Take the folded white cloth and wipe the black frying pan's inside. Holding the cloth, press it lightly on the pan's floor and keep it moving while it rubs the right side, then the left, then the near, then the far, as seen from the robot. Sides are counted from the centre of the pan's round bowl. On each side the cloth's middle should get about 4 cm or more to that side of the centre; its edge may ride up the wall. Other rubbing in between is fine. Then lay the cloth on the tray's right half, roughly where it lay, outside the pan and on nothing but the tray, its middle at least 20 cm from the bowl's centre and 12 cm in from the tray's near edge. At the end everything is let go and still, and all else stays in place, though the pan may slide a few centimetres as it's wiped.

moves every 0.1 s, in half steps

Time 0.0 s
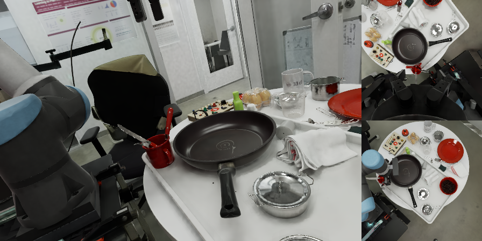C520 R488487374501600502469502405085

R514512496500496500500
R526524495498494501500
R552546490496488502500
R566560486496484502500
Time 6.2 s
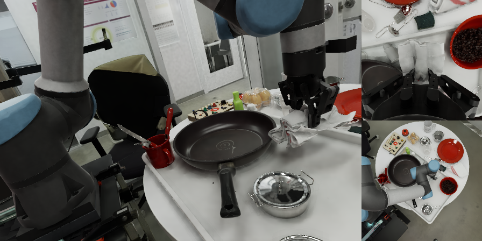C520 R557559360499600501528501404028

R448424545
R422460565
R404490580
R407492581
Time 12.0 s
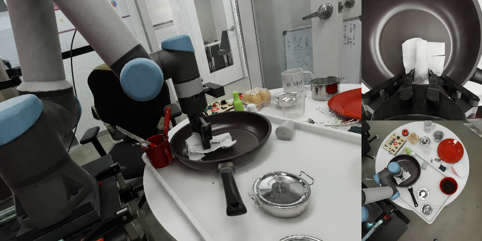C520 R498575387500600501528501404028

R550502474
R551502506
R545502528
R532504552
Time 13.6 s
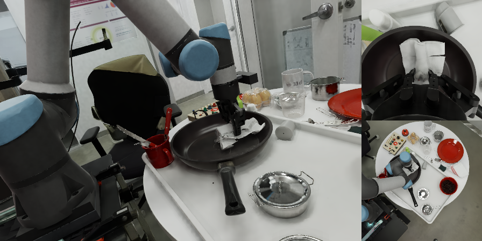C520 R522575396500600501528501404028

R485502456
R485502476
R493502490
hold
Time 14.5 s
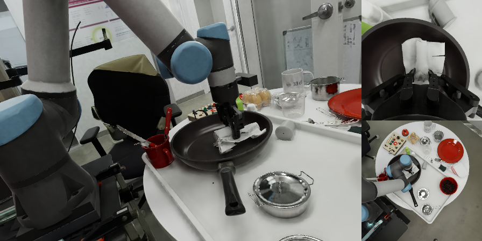C520 R520574392500600501528501404028

R500428500
R503406501
R520390487499498498490
R536392473499494498490
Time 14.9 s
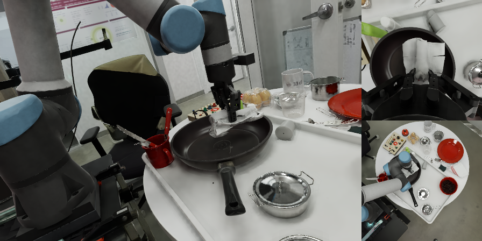C520 R520560391499600501528501404028

R566426442499488498490
R585460425501484497490
R600488410501480497490
R600494410502480499490
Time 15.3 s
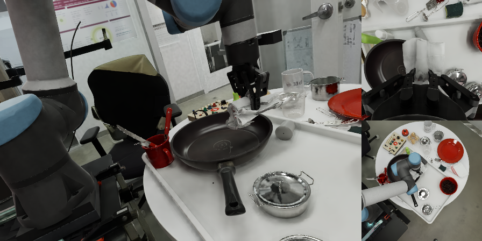C520 R533551379500600501537501407028

R599498408500480500490
R597500409500482500490
R588520417499482498490
R580542425500484500490
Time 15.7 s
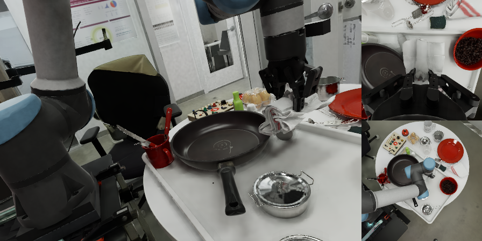C520 R552553361500600501549501413028

R550570456500490500490
R526582480
R505582498
R504572498
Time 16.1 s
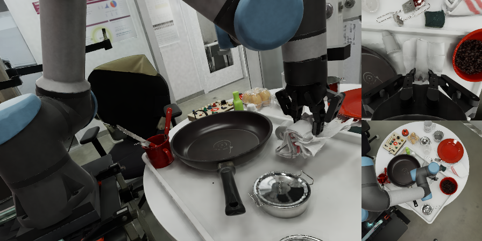C520 R557566357500600501552501414028

R502554499
R500542500
R500522500
R500512500
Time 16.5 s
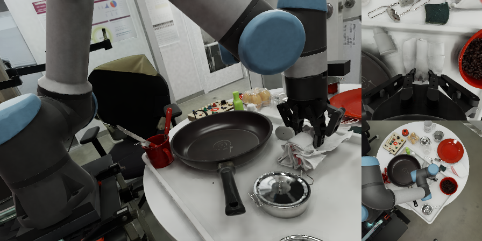C520 R556573357500600501552501414027

hold
hold
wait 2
R502502499500500500514
R502500499500500500510
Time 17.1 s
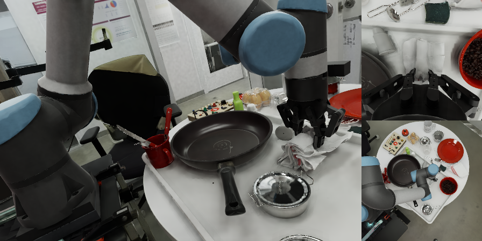C520 R556573357500600501552501414030

R502500499500500500510
R503498501500500500505
R503498501
hold
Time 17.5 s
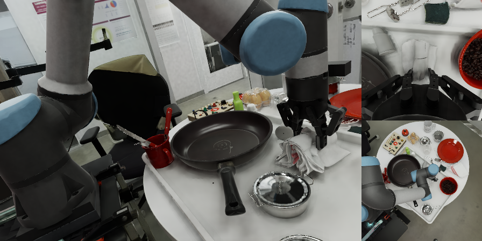C520 R557573357500600501552501414037

hold
hold
hold
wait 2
R500490500
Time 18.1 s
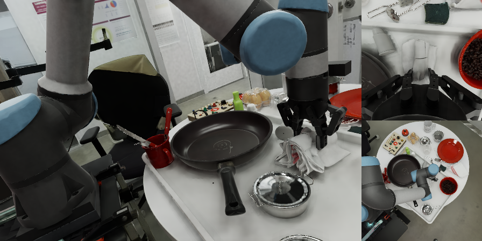C520 R557573357500600501552501414037

R500480500
R500460500499500498505
R500448500499500498505
R502426499499500498526
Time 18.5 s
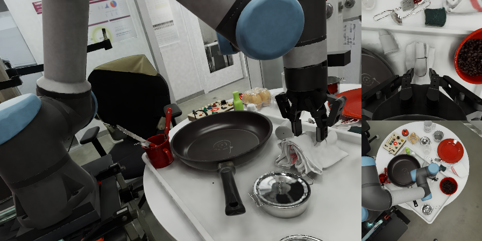C520 R556567357500600501552501414042

R500414500500500500522
R503404501500500500540
R502406499499500498531
R502420499499500498521
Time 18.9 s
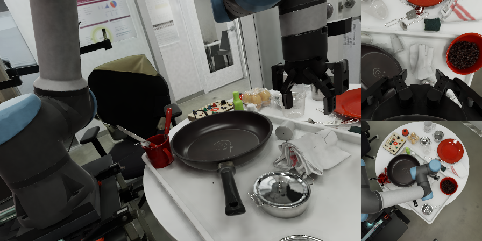C520 R556551357499600500552501414080

R502434499499500498509
R503456501
R503470501
R500484500
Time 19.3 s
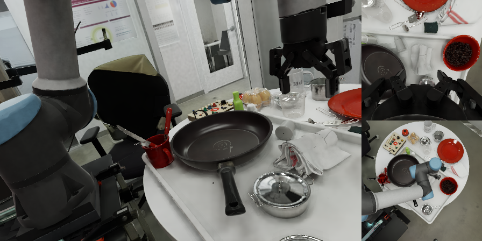C520 R557544357499600500552501414085

R500490500
R500492500
R500494500
R500494500
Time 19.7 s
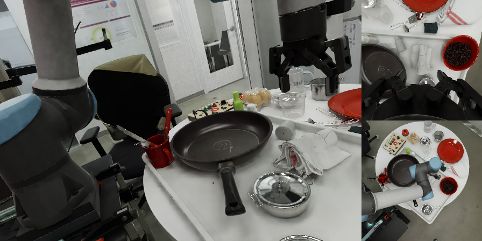C520 R557544357499600500552501414085

hold
hold
hold
hold
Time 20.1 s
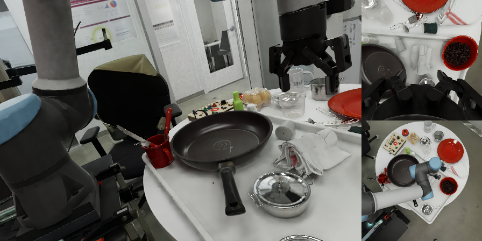C520 R557543357500600500552500414085

hold
hold
hold
hold
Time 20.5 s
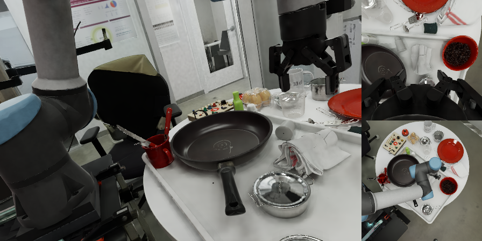C520 R557543357500600500552500414085

hold
hold
hold
hold
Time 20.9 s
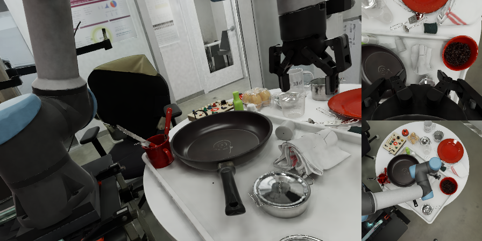C520 R557543357500600500552500414085

done
